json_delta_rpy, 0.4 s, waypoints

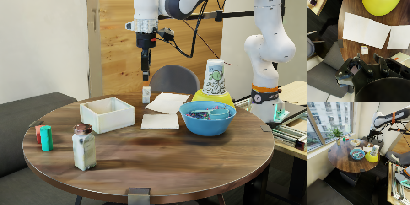R 585 -160 107, -1 -2 -100, 69 72 -2, 58. Camera 1388 808 431, -62 -71 -32, -75 66 0

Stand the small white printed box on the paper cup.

{"arm": {"position": {"x": -0.6, "y": -2.6, "z": -57.8}, "rotation": {"roll": 1.3, "pitch": -0.4, "yaw": 2.5}, "grip": 0.65}}
